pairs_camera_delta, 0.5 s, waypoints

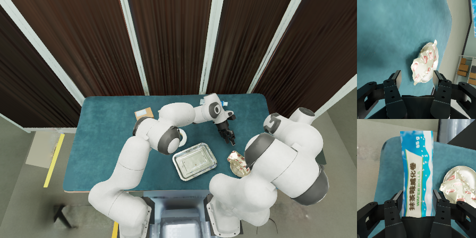R 549 197 1074, -7 70 71, -98 9 -19, 45. L 324 145 1187, 43 87 22, 34 7 -94, 53. Camera 1191, -1 -49 -87

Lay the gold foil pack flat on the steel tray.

R: position x=+0 y=+0 z=+0 rotation rx=-0.1 ry=-0.3 rz=-0.3 grip=-40 | L: position x=+32 y=+61 z=+9 rotation rx=+0.1 ry=+0.1 rz=+0.0
